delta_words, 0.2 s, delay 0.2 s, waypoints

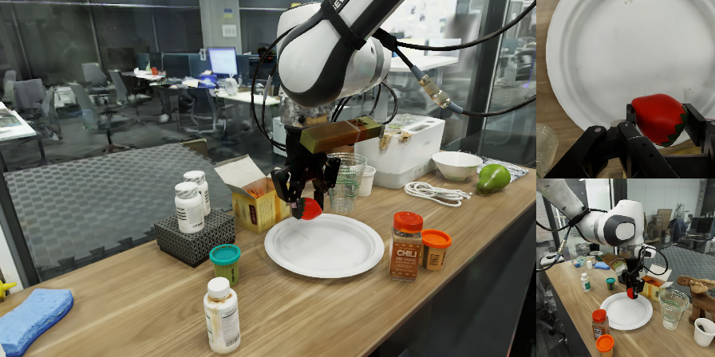R 63 303 593, 3 100 0, -86 2 -51, 43. Camera 376, -1 37 93, 100 4 0

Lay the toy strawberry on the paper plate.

R right 7 down 13 away 18 ccw 1 tipleft 2 close 40
